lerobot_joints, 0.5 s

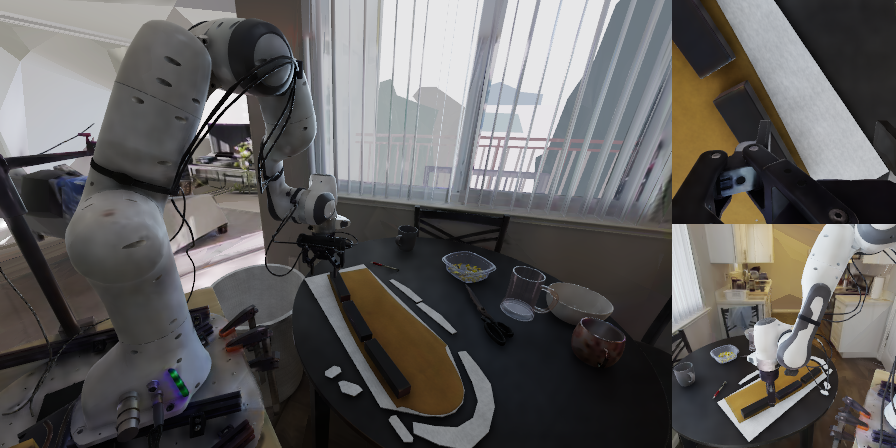R joints 1 28 16 -134 -21 158 -7, 468 170 103, -2 -2 -100, -69 73 0, 77. Camera 57 -507 627, 52 76 -39, 83 -56 0
{"j1.pos": 1.2, "j2.pos": 27.8, "j3.pos": 16.3, "j4.pos": -134.1, "j5.pos": -21.0, "j6.pos": 157.8, "j7.pos": -7.0, "grip.pos": 86}

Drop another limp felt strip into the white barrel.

{"j1.pos": -16.5, "j2.pos": 26.7, "j3.pos": 13.7, "j4.pos": -135.6, "j5.pos": -16.4, "j6.pos": 160.4, "j7.pos": -20.2, "grip.pos": 87}
